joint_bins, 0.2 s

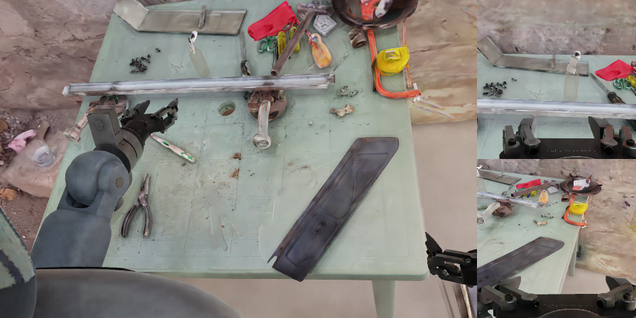R joints -118 70 70 136 26 -28 -30, 305 -328 184, 79 22 -57, 27 -96 1, 103. L joints 54 -74 -20 -96 -22 33 -10, 642 217 112, 90 -6 -43, -6 -100 1, 66. Camera -9 -200 850, 54 25 -81, 9 -97 -24

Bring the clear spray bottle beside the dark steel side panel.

128 128 128 128 128 128 128 255 110 127 138 147 123 126 122 163
